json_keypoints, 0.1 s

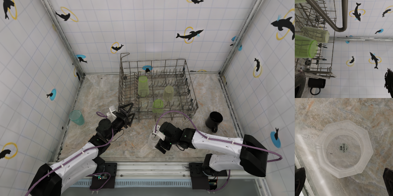R 147 -43 91, 27 46 -85, 88 -48 2, 95. L 261 111 240, 78 -62 -2, 3 0 100, 95. Camera -171 15 971, 57 2 -82, 0 -100 -2
{"right": {"points": [114.7, -97.3, 193.0, 96.4, -14.8, 90.1, 197.5, -70.2, 92.3]}, "left": {"points": [166.7, 185.5, 243.1, 262.1, 110.7, 297.9, 259.2, 111.1, 183.0]}}

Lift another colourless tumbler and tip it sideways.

{"right": {"points": [100.4, -131.2, 220.1, 82.5, -52.5, 114.1, 181.5, -112.1, 116.2]}, "left": {"points": [166.7, 185.6, 242.9, 262.1, 110.8, 298.3, 259.2, 111.1, 182.5]}}
